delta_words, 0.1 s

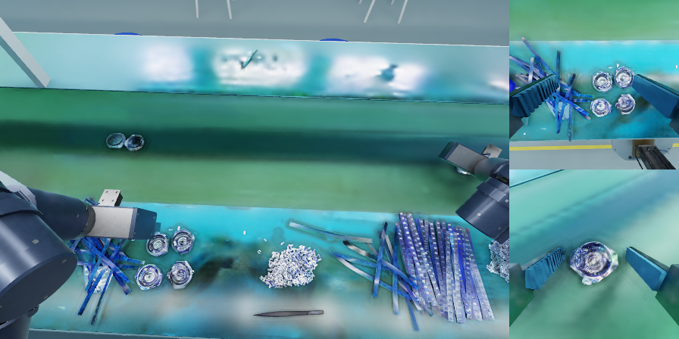R 546 604 364, 42 73 54, 79 0 -62, 78. L -235 510 170, 3 96 27, 100 -1 -6, 92. Camera 621, 0 87 50, 100 0 0

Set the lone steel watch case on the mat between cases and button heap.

R left 1 tipaway 0 close 40 L right 0
